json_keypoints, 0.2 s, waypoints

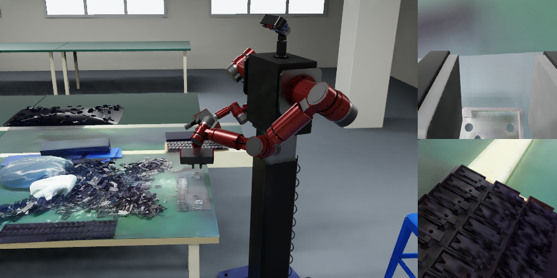R 280 -428 94, 91 2 -41, 14 -95 28, 78. L 360 -92 45, -22 -67 -71, -95 32 -1, 25. Camera 953 1674 855, -33 -88 -34, -94 35 0
{"right": {"points": [170.4, -430.1, 143.1, 273.1, -381.7, 80.7, 287.0, -474.3, 108.0]}, "left": {"points": [386.4, -12.2, 130.8, 339.0, -85.2, 45.2, 381.3, -99.4, 45.5]}}

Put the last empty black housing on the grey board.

{"left": {"points": [387.2, -8.9, 143.2, 339.9, -82.6, 58.3, 381.8, -96.5, 58.4]}}
